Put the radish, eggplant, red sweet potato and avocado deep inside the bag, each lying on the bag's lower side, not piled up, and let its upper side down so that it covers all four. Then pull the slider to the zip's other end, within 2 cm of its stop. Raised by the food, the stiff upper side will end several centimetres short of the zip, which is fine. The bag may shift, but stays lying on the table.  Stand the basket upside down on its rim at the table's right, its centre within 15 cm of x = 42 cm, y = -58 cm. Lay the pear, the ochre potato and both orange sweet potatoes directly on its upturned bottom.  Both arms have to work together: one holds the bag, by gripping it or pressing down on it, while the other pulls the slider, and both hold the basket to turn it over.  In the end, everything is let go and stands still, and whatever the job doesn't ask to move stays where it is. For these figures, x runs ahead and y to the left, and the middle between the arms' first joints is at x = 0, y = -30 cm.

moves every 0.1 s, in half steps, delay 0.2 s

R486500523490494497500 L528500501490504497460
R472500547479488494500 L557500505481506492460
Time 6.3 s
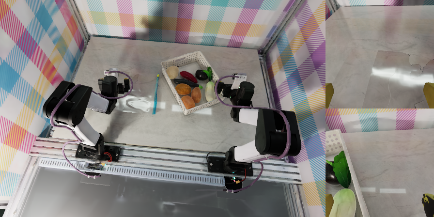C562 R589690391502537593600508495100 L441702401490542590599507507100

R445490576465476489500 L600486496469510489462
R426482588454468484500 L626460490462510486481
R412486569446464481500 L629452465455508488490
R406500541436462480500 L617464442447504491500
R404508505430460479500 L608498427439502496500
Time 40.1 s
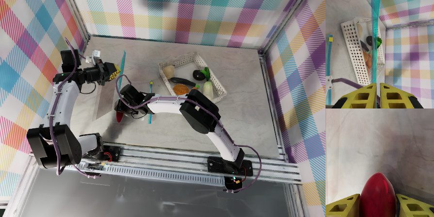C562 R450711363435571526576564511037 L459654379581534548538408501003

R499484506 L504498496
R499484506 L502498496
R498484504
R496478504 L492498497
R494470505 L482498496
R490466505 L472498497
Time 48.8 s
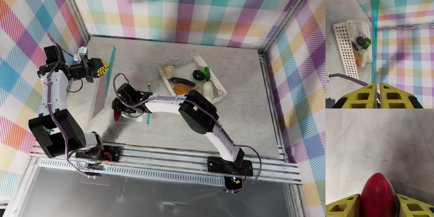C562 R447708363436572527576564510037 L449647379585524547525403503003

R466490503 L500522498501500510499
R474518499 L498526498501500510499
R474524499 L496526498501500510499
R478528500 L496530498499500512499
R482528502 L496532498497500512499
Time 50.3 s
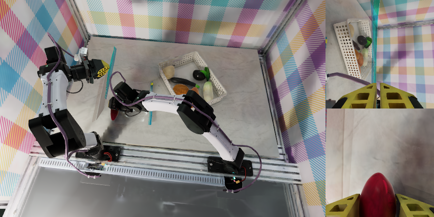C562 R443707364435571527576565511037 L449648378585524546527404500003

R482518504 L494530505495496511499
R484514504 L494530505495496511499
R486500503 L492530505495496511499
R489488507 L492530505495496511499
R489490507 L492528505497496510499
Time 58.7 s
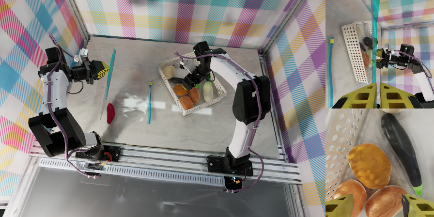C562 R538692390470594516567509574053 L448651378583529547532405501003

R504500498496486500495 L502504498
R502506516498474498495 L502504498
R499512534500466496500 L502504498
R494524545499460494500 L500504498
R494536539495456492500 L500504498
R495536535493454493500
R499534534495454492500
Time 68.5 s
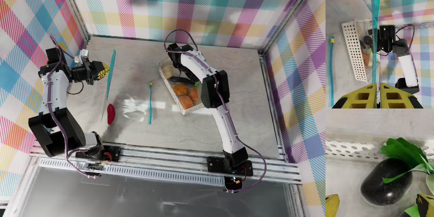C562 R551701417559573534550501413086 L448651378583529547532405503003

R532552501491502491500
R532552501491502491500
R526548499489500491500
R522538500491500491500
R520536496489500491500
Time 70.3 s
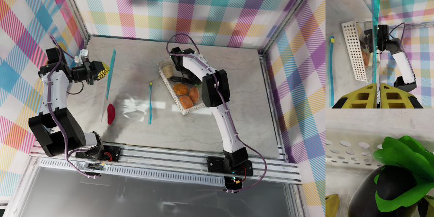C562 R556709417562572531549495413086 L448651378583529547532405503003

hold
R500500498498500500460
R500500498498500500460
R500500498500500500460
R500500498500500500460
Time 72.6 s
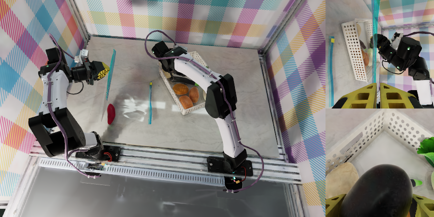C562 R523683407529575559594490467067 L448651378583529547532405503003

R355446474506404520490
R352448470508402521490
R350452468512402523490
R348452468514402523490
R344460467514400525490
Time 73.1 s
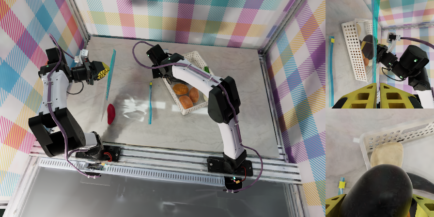C562 R503686402495580560598491520067 L448651378583529547532405503003

R342466463516400525490
R343494459512398525490
R345526455510398521490
R345558453506398522490
R346570449506400522490
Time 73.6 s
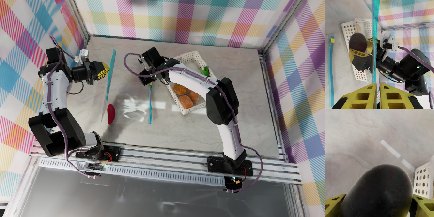C562 R483688397461578550574494567067 L448651378583529547532405503003

R354548466508420525490
R358514486513440531490
R375484500513460533490
R394474504513472529490
R416476500508480525490
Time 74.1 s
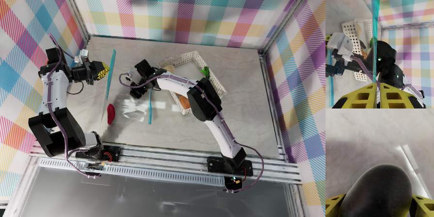C562 R465709393445579529543497590066 L448651378583529547532405502003

R429482497506484522490
R441484492504486520490
R447486489502486518490
R450486487502486518490
R454488486502486516490
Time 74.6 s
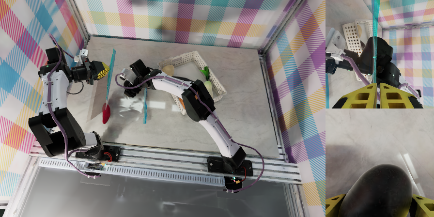C562 R459709396442576530541496591066 L448652379583530547533406501003

R456488484500486516490
R456488484500486516490
R456488484500486516490
R458488484499488514490
R460488484501488514490
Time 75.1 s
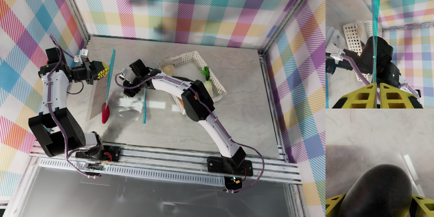C562 R458709396441575530541496591066 L448652379583530547533406501003

R460488484499488514490
R460488484499488514490
R460488484499488514490
R460488482499488514490
R462488482499488514490
R462488482499488514490
R462490482499488514490
R462490482499488514490
R462488482499488514490
R462490484499488514490
R462488484499488514490
R462488482499488514490
R462488482499488514490
R462490482499488514490
R462490482499488514490
R462488484499488514490
R462490482499488514490
R462490482499488514490
R483496490499488514490
R506504495499488514490
R520506494499488512490
R529508489497488510490
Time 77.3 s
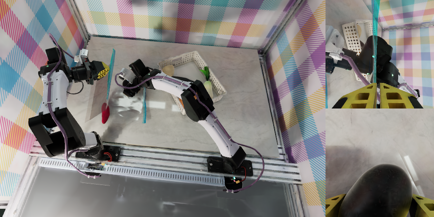C562 R458709396439573530540496592066 L448652379583529547532405502003

R535506489497490506490
R537502486496490504490
R533500485494492503490
R529496487494494501490 L498506502
R519476488494494501490 L496508504501498506499
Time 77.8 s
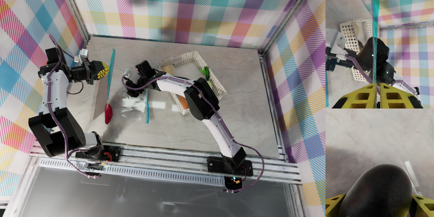C562 R463710396435570529537496593066 L448650378584527546529404501003

R513458487494496501490 L496508504501498506499
R491450491494496501490 L496508504501498506499
R469442493494496503490 L496508504501498508499
R445444497496496504490 L495508507501498508499
R432460501499496506490 L495508507503498508499
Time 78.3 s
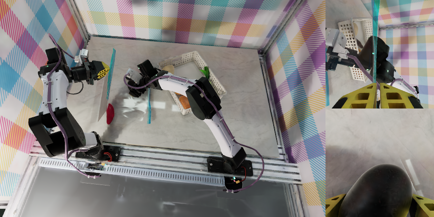C562 R464707396437573527537497593066 L448650378585527546529404502003

R433488488494494505490 L495508509503498508499
R443502475492494503490 L495506509505498508499
R459506476492494505490 L495506509505498508499
R472498483495496507490 L495506509503498508499
R475486490497498510490 L495506507503498508499
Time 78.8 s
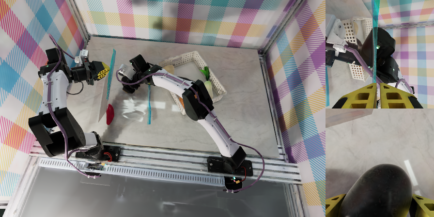C562 R456706398438574527536496593066 L448651378585527546529404503003

R473484493499498512490 L495506507503498508499
R473490493499498512490 L495506509505498508499
R473494493499496512490 L495506509505498508499
R473496493499496512490 L495506509505498508499
R473502491499496512490 L495506507503498508499
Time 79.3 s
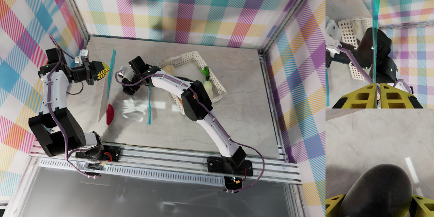C562 R457707398439574527537496593066 L448651377585527546529404503003

R473504491499496514490 L495508507503498508499
R473500493499496514490 L495506507503498508499
R471494493499496514490 L495506509505498508499
R471490493499496514490 L495506509505498508499
R471490493499496514490 L495506509505498508499
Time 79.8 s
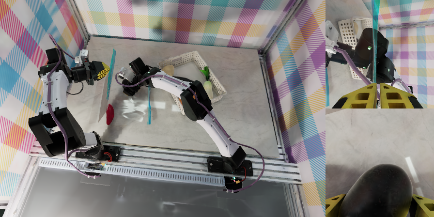C562 R457709398439575527537496593066 L448651377585527546529404503003

R471490493499496514490 L495506507503498508499
R471490493499496514490 L495508507503498508499
R471490493499496514490 L495506507503498508499
R475490492499496512490 L495506507503498508499
R479492492499496510490 L495506507503498508499
R485492493499496506490 L495506507503498508499
R487494493499496506490 L495506509503498508499
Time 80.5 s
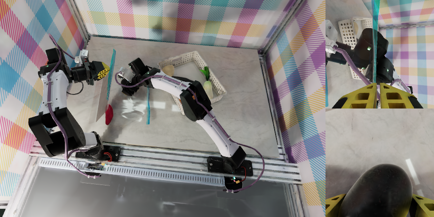C562 R455709398437572528537497593066 L448651377585527546529404503003

R489494491498494504490 L495506507503498508499
R489494491498494504490 L495506507503498508499
R489494491498494504490 L497506506503498508499
R489494491498494504490 L497504506503498506499
R489494491498494504490 L497504506503498506499
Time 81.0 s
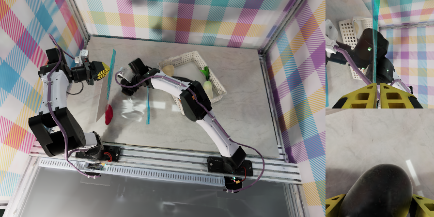C562 R455709398437572528538497593066 L448651378585527546529404503003

R491494491498496504490 L497504506503498506499
R491494491498496504490 L497504506503498506499
R491494493 L497504506503498506499
R491494493 L496504504503498506499
R493494493 L496502504503498506499
R493494493
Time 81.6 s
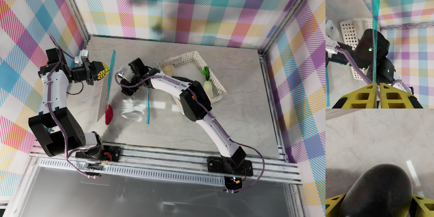C562 R454709398436572528537497593066 L448651378584528546530405504003

R493494493
R493494493
R493494493
R493494493
R493494493 L500496502
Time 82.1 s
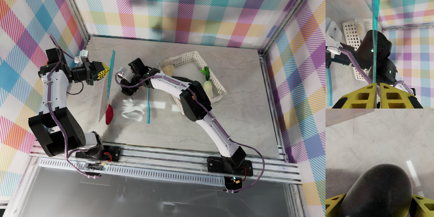C562 R454709398436572528537497593066 L448652378583530547531405504003

R493496495 L500496502
R493496495 L500496500
R495496494
R495494494 L502496500
R495496494500498502517
R495496494500498502517
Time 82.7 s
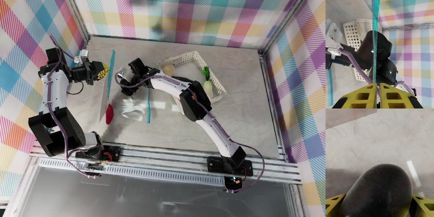C562 R454709398436571527537498593066 L448652378583530547532405504003

R495496494500498502515
R495494494
R495494494
R497494494
R505486493
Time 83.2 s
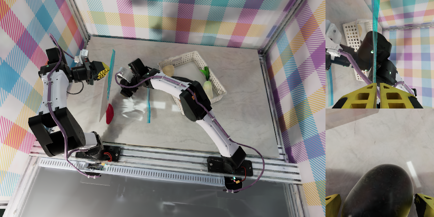C562 R454709398435571527537498593082 L448652379583530547532405503003

R513476491
R529456485
R537422484
R559388488504498504500
R574366493506498503500
R602352512504496500500
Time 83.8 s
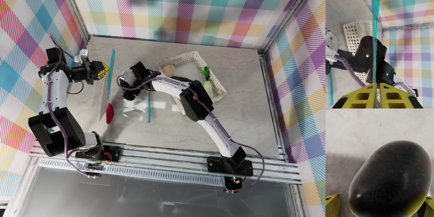C562 R459712393438575523536501593082 L448652379583530547532405503003

R625354526501496494500
R645372526497494488500
R654392515492492483500
R653406505490490481500
R653408499490488481500
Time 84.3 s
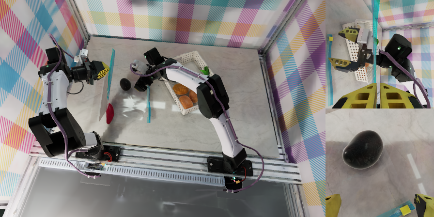C562 R480695399442578523538501592082 L448652379583530547532405502003

R656418495490486481500
R660426493490486481500
R662442488488486481500
R659452485488484483500
R655468483488484483500
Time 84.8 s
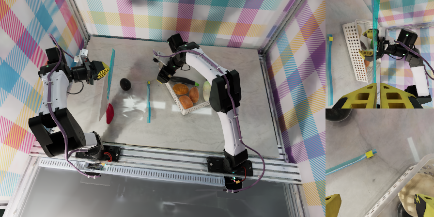C562 R510691406452586516538504592082 L448652379583530547532405502003

R651486481486484483500
R630498477487484485500
R610508477485484487500
R584514474485486489500
R568518473485488489500
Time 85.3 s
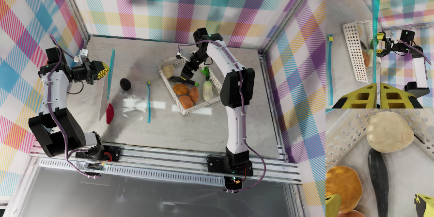C562 R537691409459591511536504593082 L448652379583530547532405502003

R551510471487490491500
R546504473489492493500
R538502474489492493500
R534502473487494493500
R527502471487496493500
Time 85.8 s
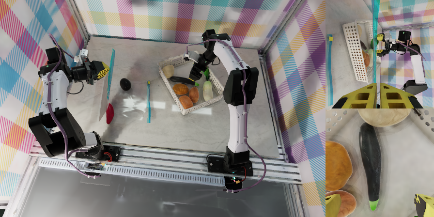C562 R545694410461592508532505594082 L448652379583530547532405502003

R523498472487496493500
R522492474489496495500
R522492474489496495500
R522492476491498495500
R522492478491498495500
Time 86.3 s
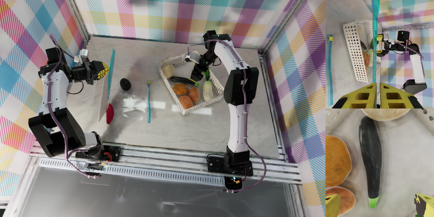C562 R546696409461592506531507595082 L448652379583530547532405502003

R522492478491498495500
R520492478491498495500
R520492478491498495500
R520492478491498495500
R522492478491498495500
R522492478491498495500
R518492478491498495500
R516492478491498495500
R514490479491498495500
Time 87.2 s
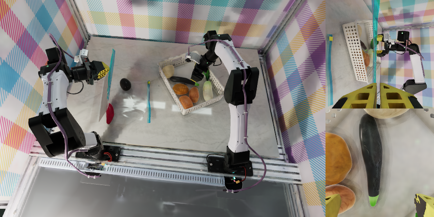C562 R547696409462592506531507595082 L448652378583530547532405503003

R514490481492498497500
R512490483494498497500
R512492483494498497500
R512492483494500497500
R512492483494500497500
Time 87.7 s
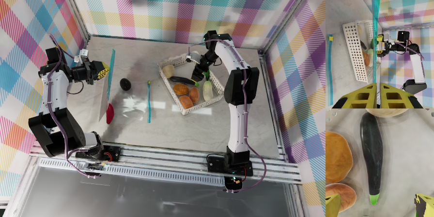C562 R547695408462592505531507595082 L448652378583530547532405503003

R512492483494500497500
R512492483494500497500
R512492483494500497500
R512492483494500497500
R509492487
R505492491
R502490496
R502490496
R502490498
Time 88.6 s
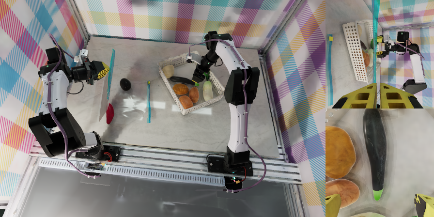C562 R548696407464593502532510594082 L448652378583530547532405503003

R496504500500496498463
R490520501500492496463
R484534504500490496481
R480546506499490494500
R475552508502490496500
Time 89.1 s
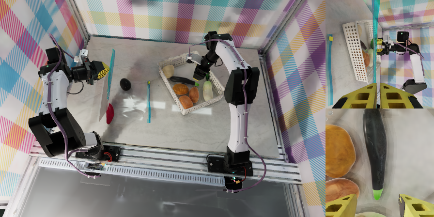C562 R549697407465594501531510595046 L448652378583530547532405503003

R469554509504490496500
R473540509504492498500
R478544504502494498500
R480544504
R482546502
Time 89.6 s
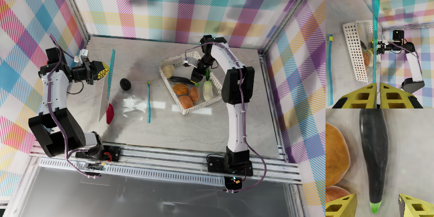C562 R546703407467594500528510596046 L448652378583530547532405503003

R480538502
R480536500
R480534502
R482536500
R482538500
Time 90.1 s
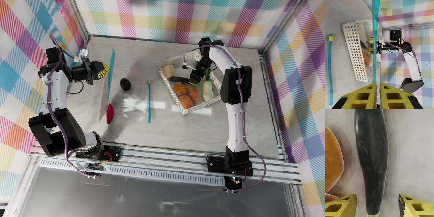C562 R545707408467594500527509596046 L448652378583530547532405503003

R482540498
R482536498
R484528498
R486522497
R486520497
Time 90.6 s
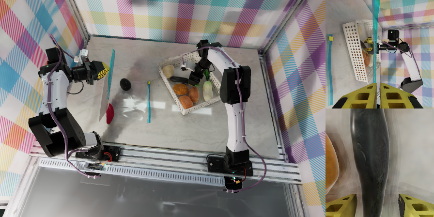C562 R544711408467594501526509596046 L448652378583530547532405503003

R488520497
R487520495
R487520495
R487520495
R487520495
R487520495
R488516497
R490514499
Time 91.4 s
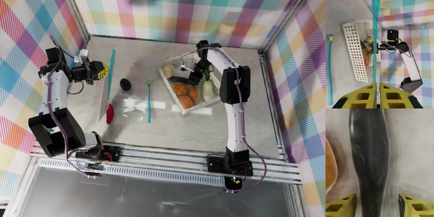C562 R543711408467594501526508596046 L448652378583530547532405503003

R492512499
R492512499
R492510499
R492510499
R492510499
R492510499
R492510499
R494510499
R496510498
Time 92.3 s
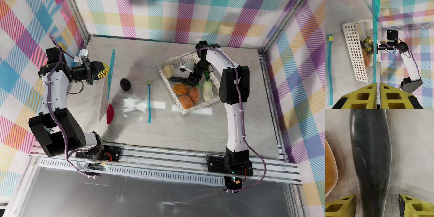C562 R543712408467594501526508596046 L448652378583530547532405503003

R500506498
hold
hold
hold
R502502500500500500460
R500502500500500500460
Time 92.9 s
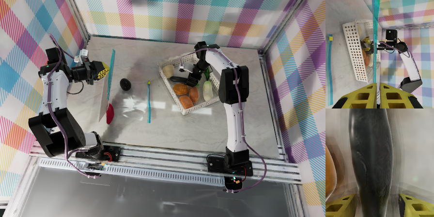C562 R542713408467594500526509596046 L448652378583530547532405503003

R500500500500500500472
R500500500500500500474
R500500500500500500474
R500500500500500500474
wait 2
R506484499
R512468501
R510436497500504502490
R507404493500506504490
R468378483499518510490
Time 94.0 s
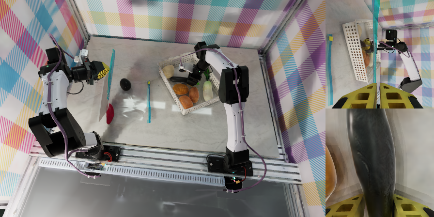C562 R542712407467594499526510596028 L448652378583530547532405503003

R433360472498528516490
R402344459496536522490
R377330454499538528490
R363334451497544532490
R364348449493548535490
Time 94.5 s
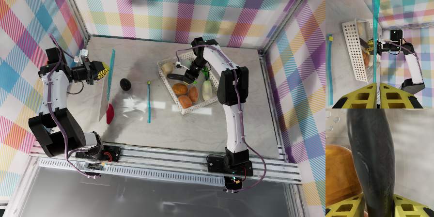C562 R532700402465594499539516591028 L448652378583530547532405503003

R356374450489552535490
R353394454489556535490
R351416460489558533490
R352430462487560535490
R353436460488560537490
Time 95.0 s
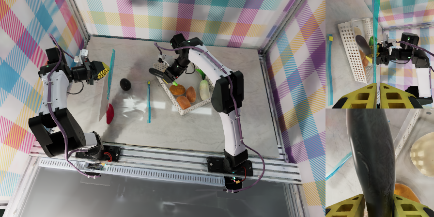C562 R504688390456590502561528574028 L448652378583530547532405503003

R357434460488560537490
R359424455488558539490
R361418457488558541490
R367432455488558543490
R371446454486556544490
